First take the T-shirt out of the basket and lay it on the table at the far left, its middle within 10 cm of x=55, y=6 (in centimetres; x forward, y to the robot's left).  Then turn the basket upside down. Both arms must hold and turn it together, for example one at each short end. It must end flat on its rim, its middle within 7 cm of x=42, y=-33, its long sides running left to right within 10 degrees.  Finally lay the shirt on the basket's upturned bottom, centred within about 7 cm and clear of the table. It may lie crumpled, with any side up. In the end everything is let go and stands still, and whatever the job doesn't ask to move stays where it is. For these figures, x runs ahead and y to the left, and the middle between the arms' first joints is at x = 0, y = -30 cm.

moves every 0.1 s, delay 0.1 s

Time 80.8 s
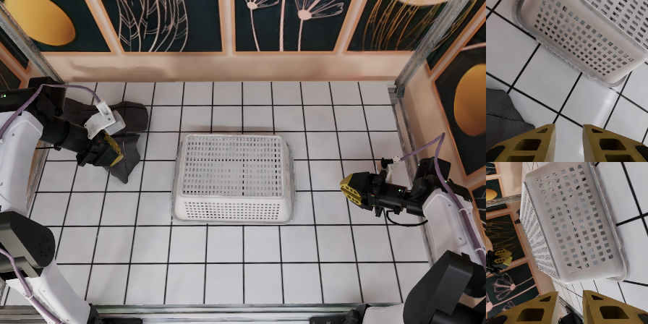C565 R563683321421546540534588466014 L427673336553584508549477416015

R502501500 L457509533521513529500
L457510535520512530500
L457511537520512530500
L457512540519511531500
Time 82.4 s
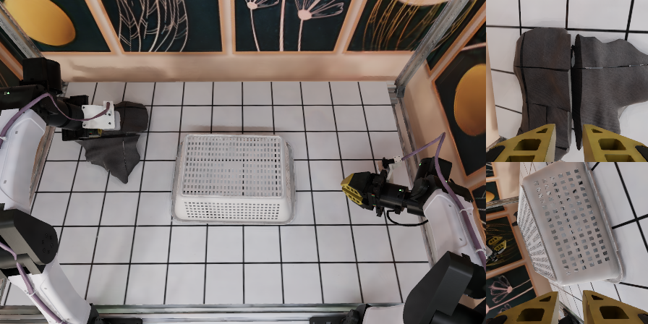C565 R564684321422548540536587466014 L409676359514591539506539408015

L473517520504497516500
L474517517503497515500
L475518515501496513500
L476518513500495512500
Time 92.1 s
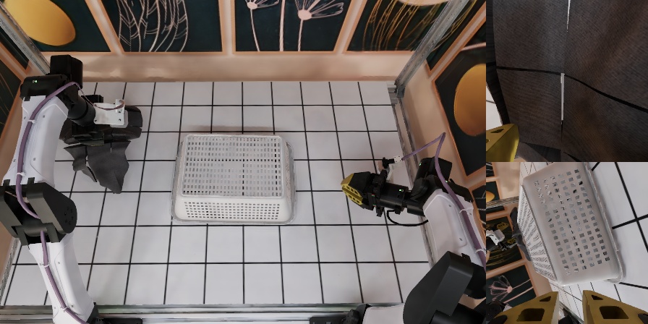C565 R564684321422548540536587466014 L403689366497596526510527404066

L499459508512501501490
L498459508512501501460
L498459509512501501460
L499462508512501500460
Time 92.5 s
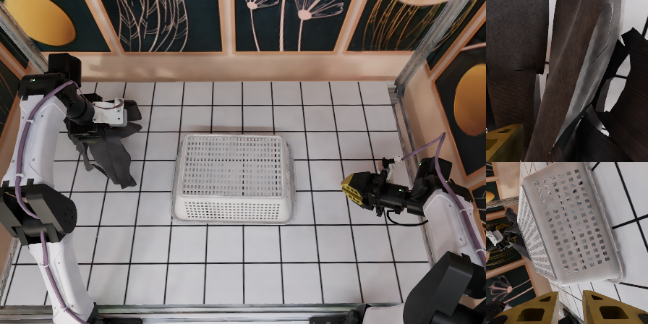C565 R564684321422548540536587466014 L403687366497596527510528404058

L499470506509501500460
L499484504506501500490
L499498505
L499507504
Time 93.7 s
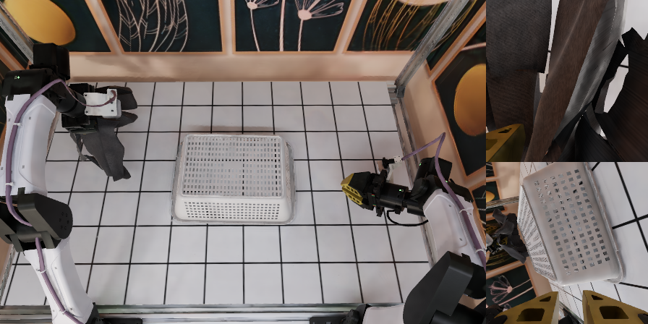C565 R564684321422548540536587466014 L403677367496593537509537408057

L500503500
L500503500
L500503500
L500503500
L500503500
L500503500
L504499498
L508495497
L518486492502500500490
L527477487503500500490
L539462480505500500490
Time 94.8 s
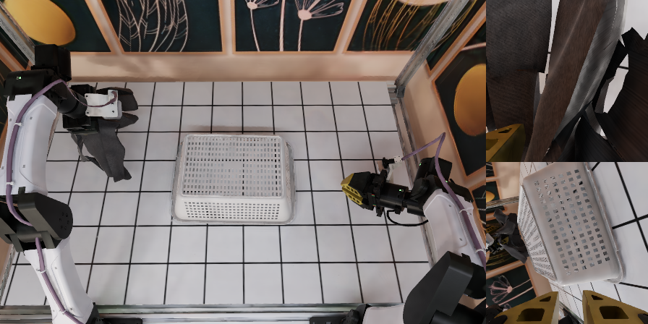C565 R564684321422548540536587466014 L403678367497593536509537407057

L548439478510500500490
L535439482511498501490
L533438476511497501490
L534444471508496501490
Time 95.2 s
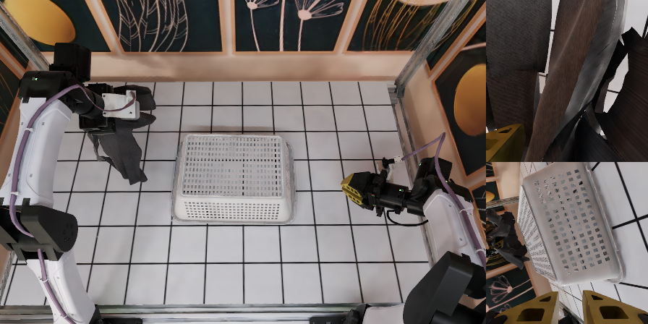C565 R564684321422548540536587466014 L419670364501591541505541409057

L536453469506496501490
L540457469506496501490
L538459472506496500490
L534464473506495499490
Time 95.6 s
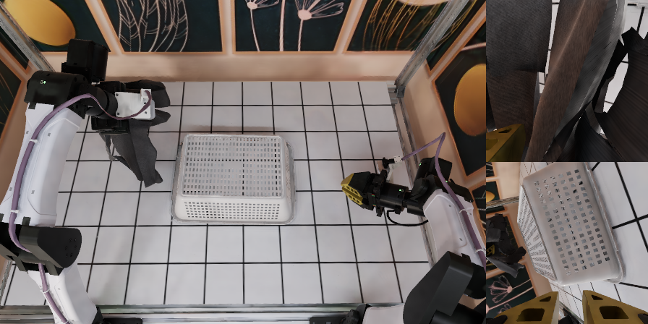C565 R564684321422548540536587466014 L432661358502589545505545411057

L532469474506494498490
L533470475507494498490
L536472475507494497490
L537475477508494496490
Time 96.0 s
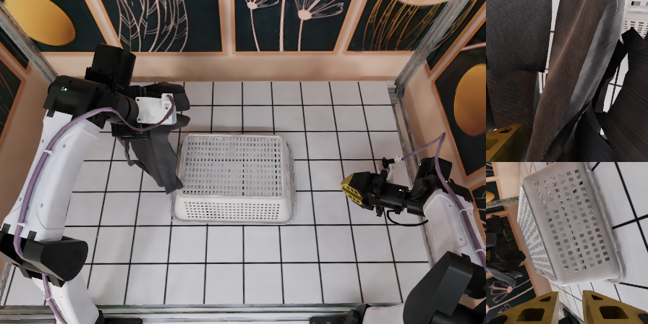C565 R564684321422548540536587466014 L445658353504589546506546411057

L537477480508494496490
L523477486508493497490
L524475490510493496490
L527475489510493495490
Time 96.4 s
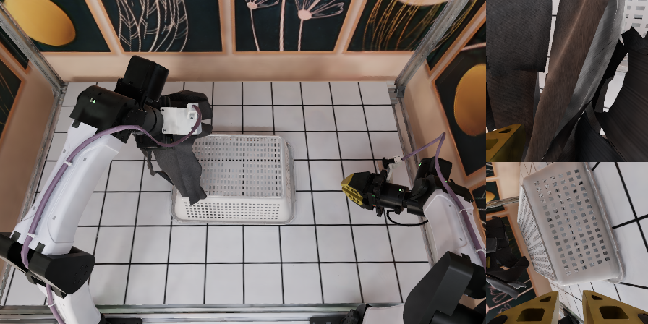C565 R564684321422548540536587466014 L458658347506589546508545411057

L533475488511494495490
L527474489510495495490
L528475489510495495490
L528475490510494495490
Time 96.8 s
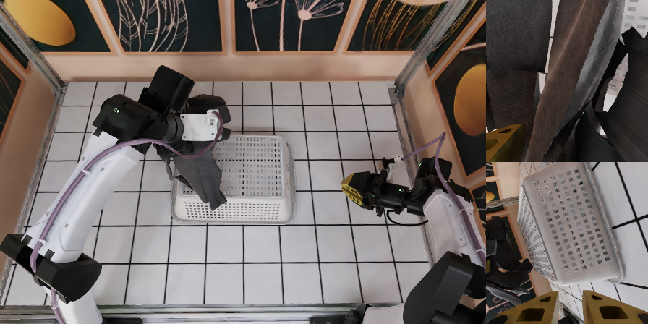C565 R564684321422548540536587466014 L468658344508588547509546412057

L533476490511493494490
L526476493511494495490
L530477494510494494490
L531479495510494494490
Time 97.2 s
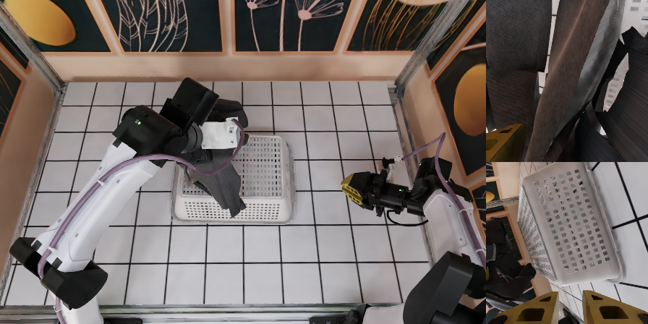C565 R564684321422548540536587466014 L480657339512586549512548413056

L536480495510493494490
L542489495509494495490
L544497496507494495490
L531498500506494496490
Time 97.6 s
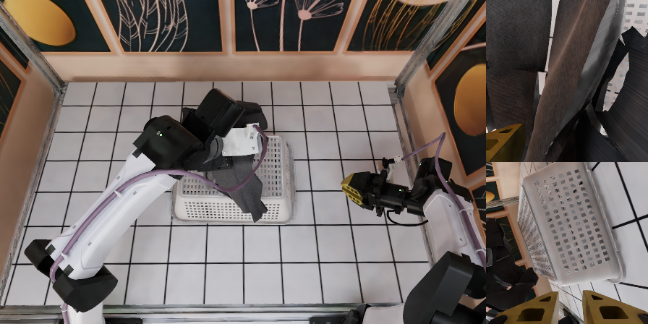C565 R564684321422548540536587466014 L492656335515584552514551415056

L525503504505493498490
L522507505505493499490
L516504505504494499490
L513512504502495501490
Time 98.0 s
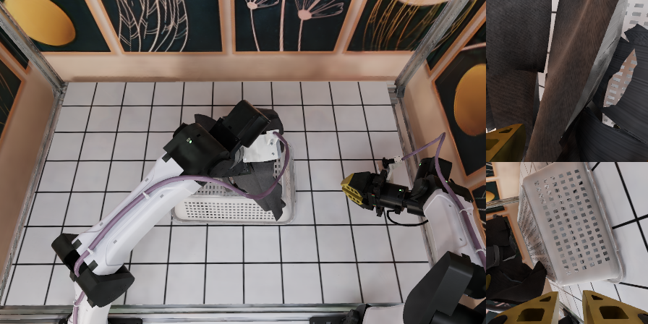C565 R564684321422548540536587466014 L500660334515584553516550415056

L509514503501496502490
L508518503500496503490
L507518502499496503490
L506521501498496504490
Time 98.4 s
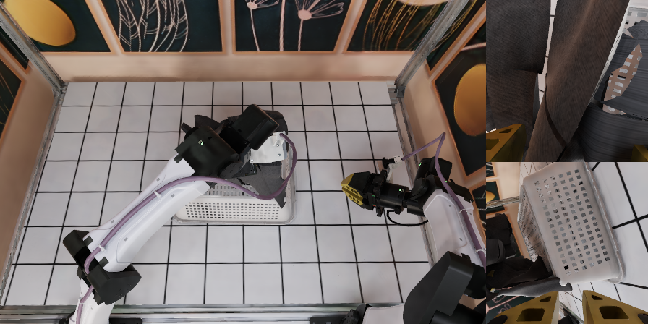C565 R564684321422548540536587466014 L503663336514583554517552416056

L505523499496497504490
L504525498496497504490
L504526497495497505490
L503528496495497505490
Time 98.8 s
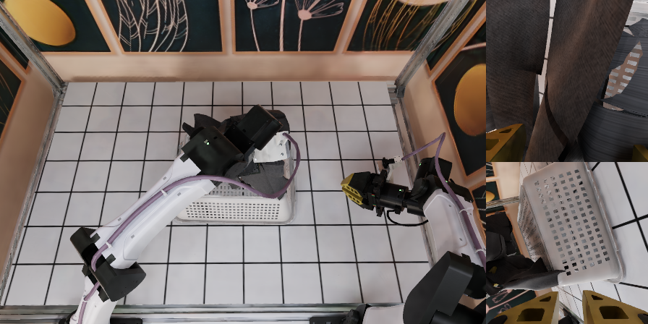C565 R564684321422548540536587466014 L504664337513583555517552417056

L503530496494497505490
L502530494493497506490
L501530494493497506490
L500529493493497506490
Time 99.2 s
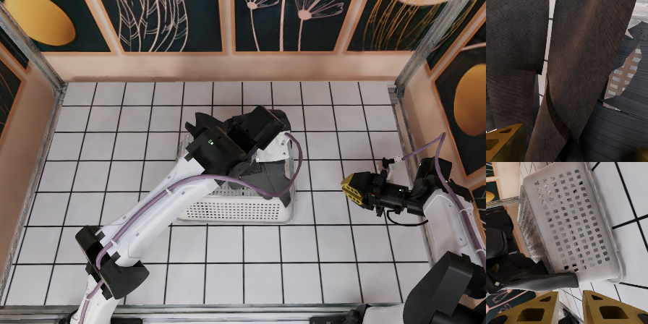C565 R564684321422548540536587466014 L506666338513582555517553417056

L497526491493497506490
L496524491493497506490
L496523491494497506460
L496521491494497506460
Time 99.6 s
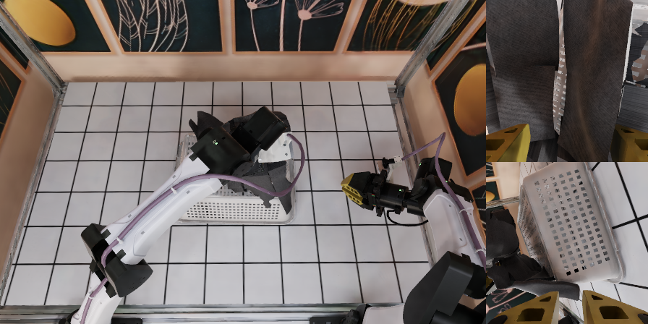C565 R564684321422548540536587466014 L507668339512583555517552417050

L495519491494497505460
L495516492494498504460
L495514492494498503490
L495514492494498503490
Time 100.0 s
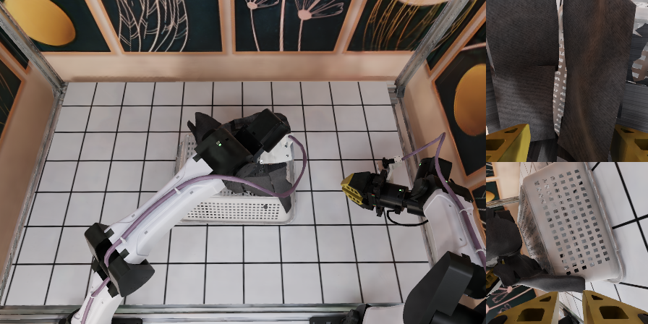C565 R564684321422548540536587466014 L507669339511583555517553417050

L495514491494498503540
L495515491494498503540
L495515492494498504535
L497505496498500502506
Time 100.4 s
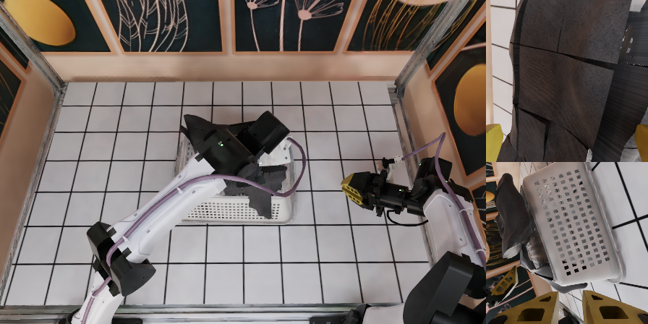C565 R564684321422548540536587466014 L506673337508586551517549415089

L500494499
L501490500
L500491500
L500491500
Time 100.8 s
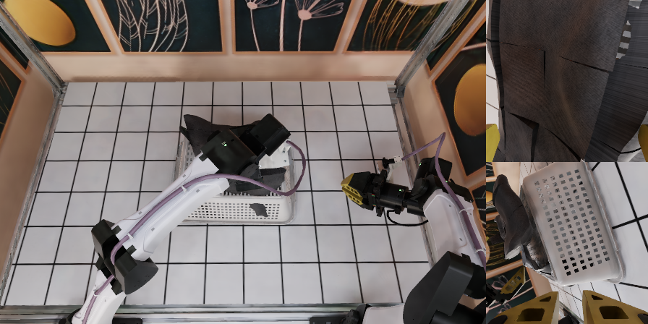C565 R564684321422548540536587466014 L505676336506587549517547414092

L501491500
L501490500
L501488499
L501487498502501498500
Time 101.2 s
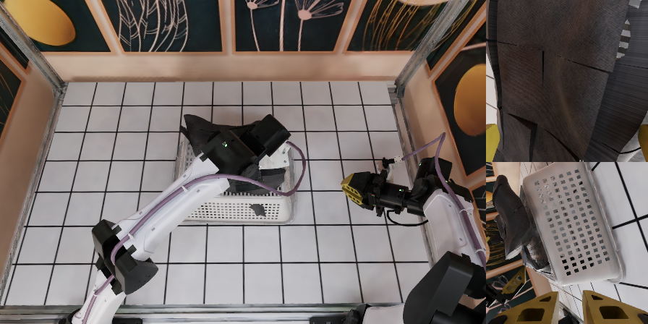C565 R564684321422548540536587466014 L505676336506587548517547413092

L500478493504501497500
L499469488505500496500
L494454480506500495500
L491443475508500493500
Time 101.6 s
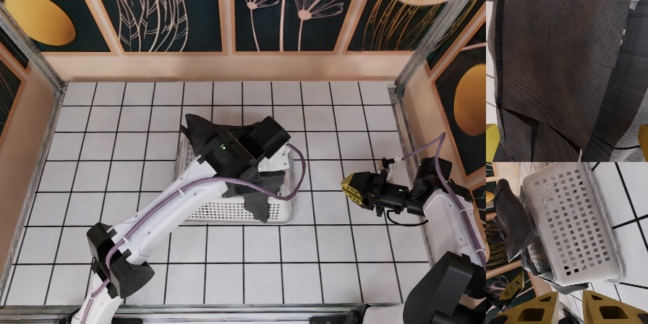C565 R564684321422548540536587466014 L505673333507587549516548414092

L475445473506499496500
L462452474505497498500
L454467482503496502500
L451481488501496504500
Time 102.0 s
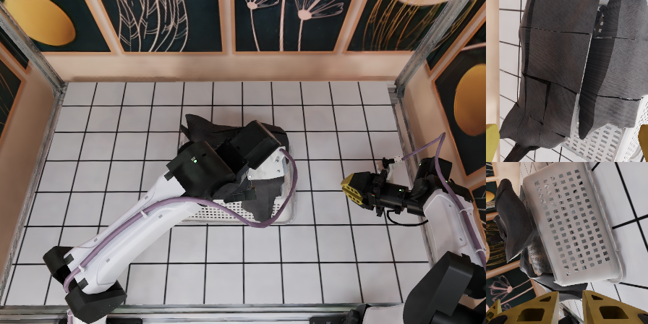C565 R564684321422548540536587466014 L500657323513584553516551415092

L450489495501497506500
L461494501501497506500
L462492500501498505500
L461490498501499505500
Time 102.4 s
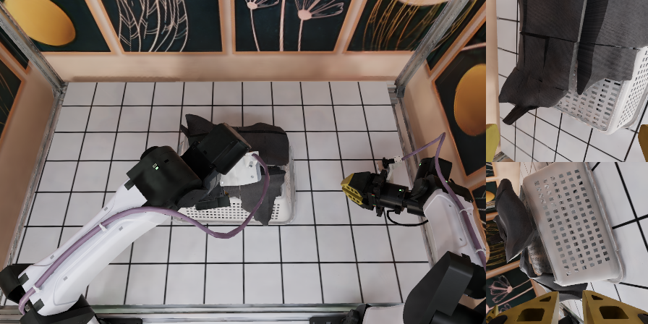C565 R564684321422548540536587466014 L487654319509585551515550415092

L452491496501499506500
L460489498501499505500
L461489496501499505500
L461491495500500505500
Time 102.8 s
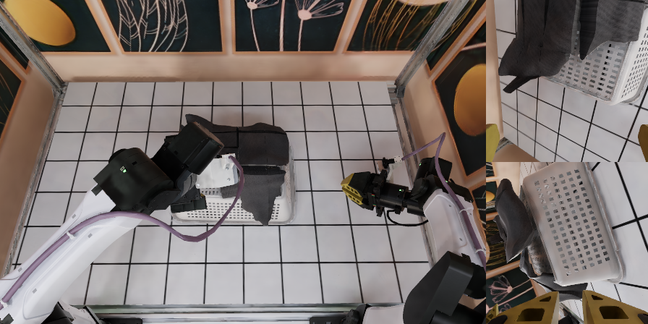C565 R564684321422548540536587466014 L475652317505586551514550415093

L455494494499500507500
L461493495500499505500
L467493495500500504500
L472495496499501504500
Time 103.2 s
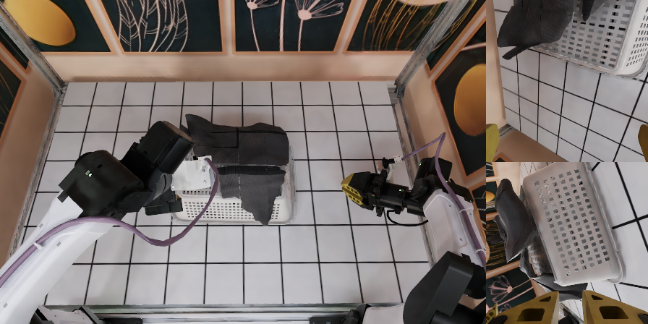C565 R564684321422548540536587466014 L463650315500586550512550414093

L474497497499500504500
L477497497499500503500
L481497497499500503500
L484497498
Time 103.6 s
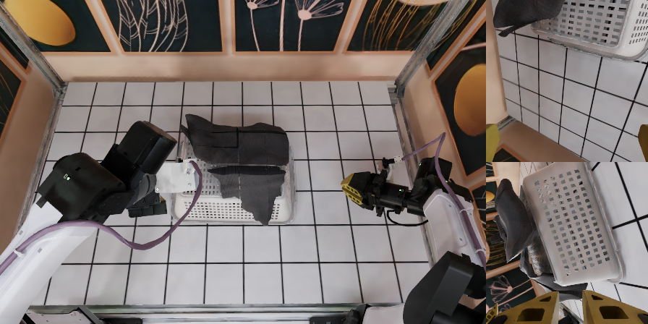C565 R564684321422548540536587466014 L456649314497587550510550414092

L486497499
L486498498
L486497498500500501500
L487497498
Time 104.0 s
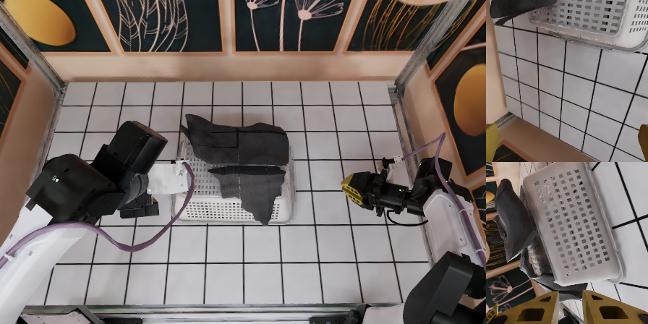C565 R564684321422548540536587466014 L453649313496587549509549413093

L489497500500500501500
L492498500
L494499501
L495499501
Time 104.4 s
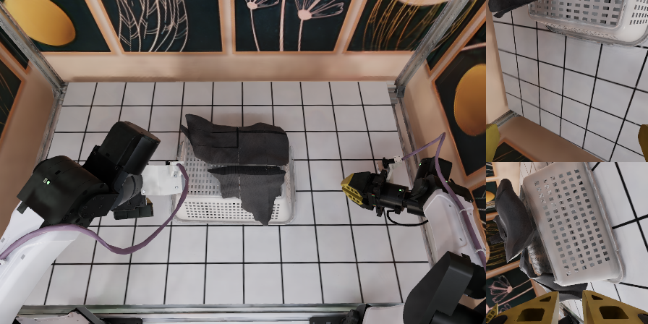C565 R564684321422548540536587466014 L451648313496587549508550413093

L495499501
L495499501
L496498501
L498499500
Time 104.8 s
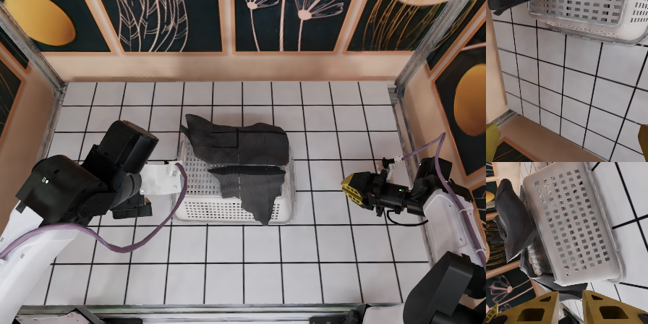C565 R564684321422548540536587466014 L450648313495587549508549413093

hold
hold
hold
hold
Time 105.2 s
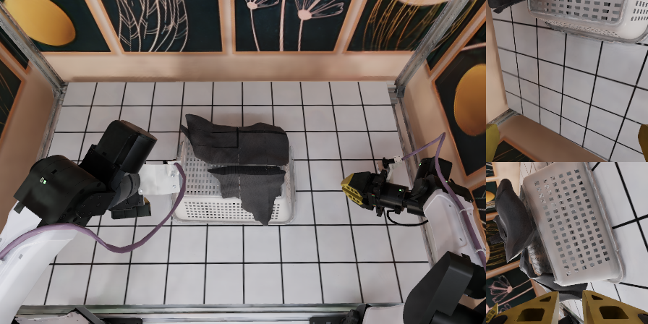C565 R564684321422548540536587466014 L450648313495587549508549413093

hold
hold
hold
hold
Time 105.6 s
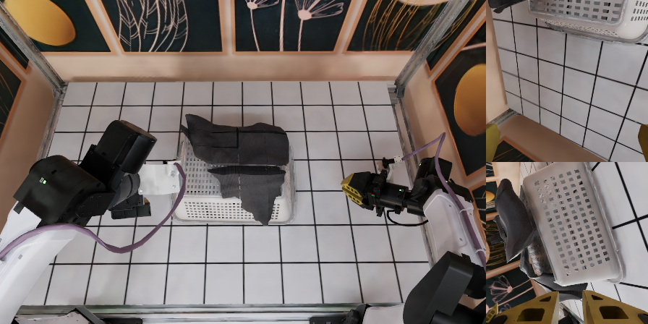C565 R564684321422548540536587466014 L450648313495587549508549413093

hold
hold
hold
hold
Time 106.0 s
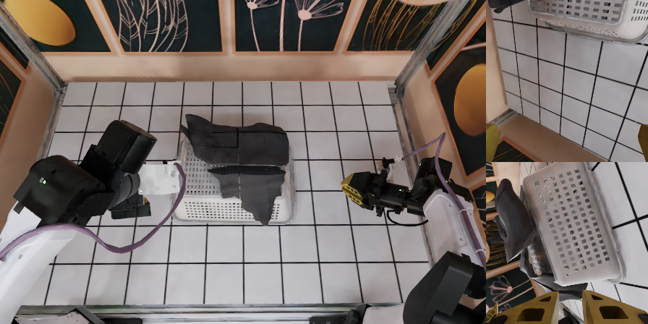C565 R564684321422548540536587466014 L450648313495587549508549413093

hold
hold
hold
hold
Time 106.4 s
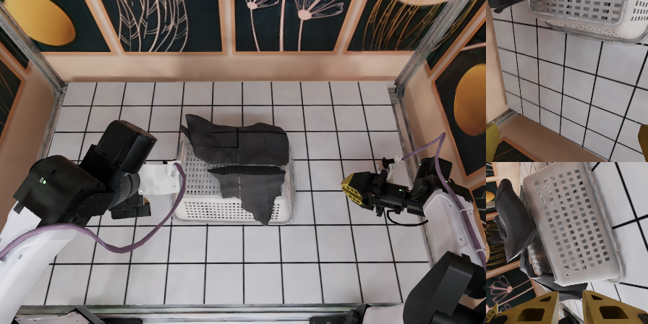C565 R564684321422548540536587466014 L450648313495587549508549413093

done
